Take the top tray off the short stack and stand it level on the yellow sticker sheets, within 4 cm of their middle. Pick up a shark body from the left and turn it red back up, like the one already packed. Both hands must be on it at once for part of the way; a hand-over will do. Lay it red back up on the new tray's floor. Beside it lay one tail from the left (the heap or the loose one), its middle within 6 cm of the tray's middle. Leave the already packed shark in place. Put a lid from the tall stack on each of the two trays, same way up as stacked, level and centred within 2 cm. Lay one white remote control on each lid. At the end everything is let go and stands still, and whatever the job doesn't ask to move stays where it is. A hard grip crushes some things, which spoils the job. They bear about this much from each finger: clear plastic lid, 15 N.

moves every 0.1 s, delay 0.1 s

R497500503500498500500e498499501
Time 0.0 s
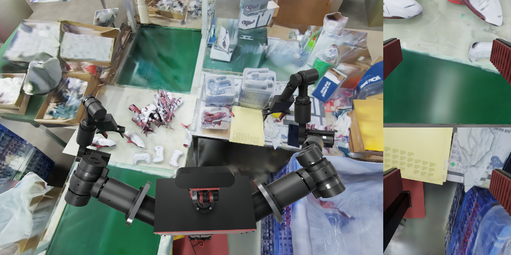C562 R613780411502600502600498503086e640748365 L386780384498600500600502504087e362752345

R488502509500493501500e495497505
R474502519501486503500e490494510
R461503528501480504500e484491515
R450503534501475504500e478487519
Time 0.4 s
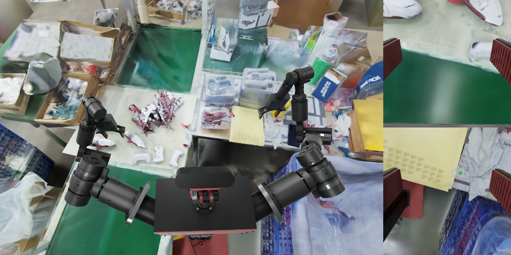C562 R603780418498600504598501522086e635745369 L386780384498600500600502504087e362752345

R441502537502472504500e475483522
R436502539504469503500e472479523
R434502539505467501500e471475523
R434502538506467499500e469471523
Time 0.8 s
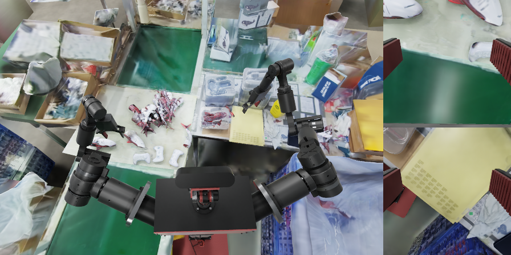C562 R576781434491599507578503563086e624737377 L386780384498600500600502504087e362752345

R438501538508467497500e469468521
R445500538509468494500e471466519
R454498537509470492500e472464517
R464496537510473491500e475465514
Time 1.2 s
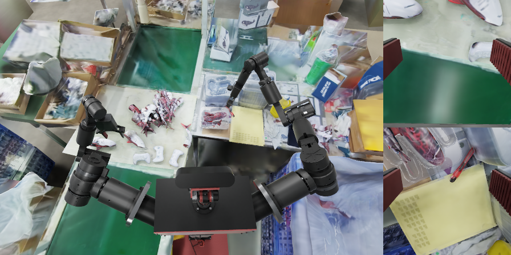C562 R552781449492599515539489591086e612724384 L386780384498600500600502504087e362752345

R474495537510476491500e479467510
R483493534510480490500e483470508
R490492530508484491500e487475505
R496493523506488493500e491482503
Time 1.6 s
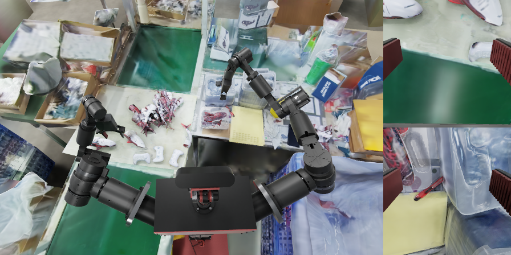C562 R542778463498596528506472596086e604713388 L386780384498600500600502504087e362752345

R500496514504494496500e496490502
R502500505e500496501
R503502501
R504502500
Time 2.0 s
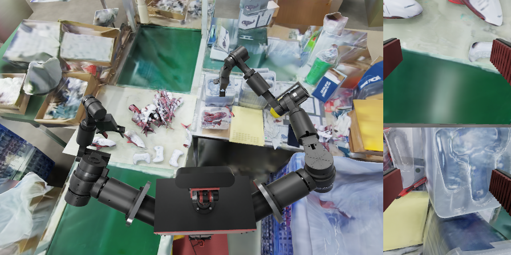C562 R541776466500595532500468595086e602709388 L386780384498600500600502504087e362752345

R504502500
R503502500
R503503500
R502502500
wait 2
L501500501500501500500e499499500
L502499504501504500500e497498500
L503499508503508501500e495496501
L505499512504513502500e492493501
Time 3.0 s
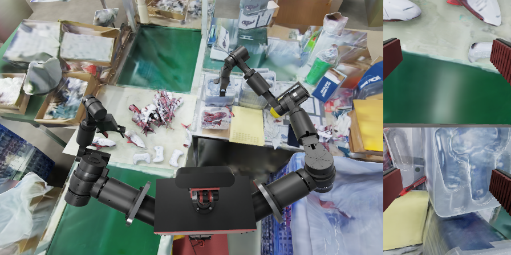C562 R541776466500595532500468595086e602709388 L387780385498600502600502498087e361751345

L508498516505517502500e489490502
L509498518506519502500e487488502
L511499519506522503500e486487502
L513500519506526504500e485484503
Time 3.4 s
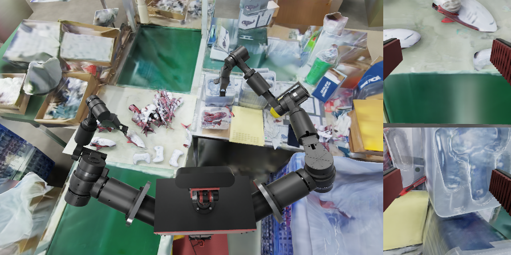C562 R541776466500595532500468595086e602709388 L391779393497599511595507469087e356747346

L514501518506528505500e484483502
L515503517505529506500e483481502
L516506515504531507500e482479502
L516509512504532507500e482479500
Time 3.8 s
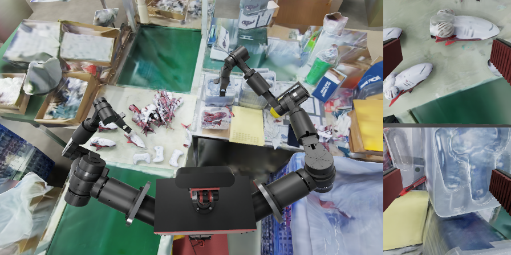C562 R541776466500595532500468595086e602709388 L398780401496598520571517432087e350740346

L515512509504533507500e482478499
L514514505502533508500e483478499
L514517502501533508500e484477500
L512520499500532507500e484478498
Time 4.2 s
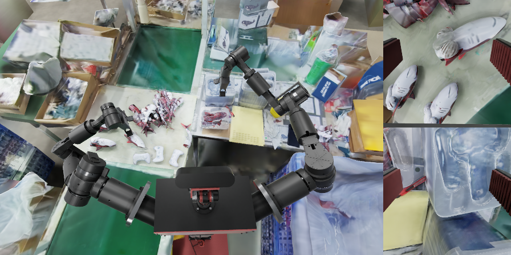C562 R541776466500595532500468595086e602709388 L405786404498596526526526407087e343731346

L509522495500531507500e485478497
L507523492499530507500e486478497
L505524489498529506500e488478498
L503523488498526506500e489480497
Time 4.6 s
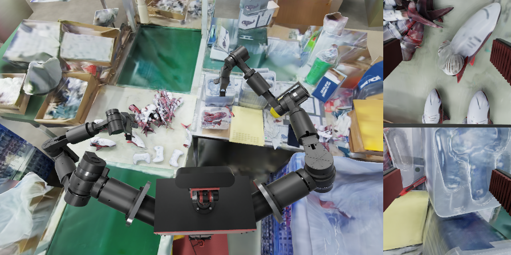C562 R541776466500595532500468595086e602709388 L409795401501597526479525406087e338723345

L501523486498523505500e491482497
L500521486498521504500e491483497
L498519486498518503500e493485497
L497516488498515503500e494487497
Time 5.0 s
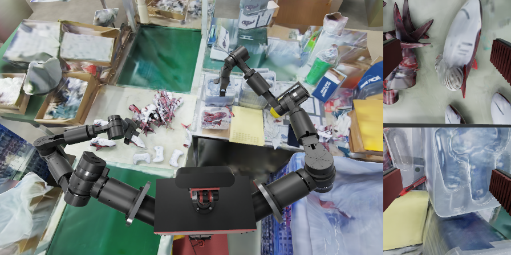C562 R541776466500595532500468595086e602709388 L410804396503597523448521417087e334716344

L497513490498512502500e496490499
L498509493498509501500e497493499
L498505495499504501500e498496499
L499502498e500498500
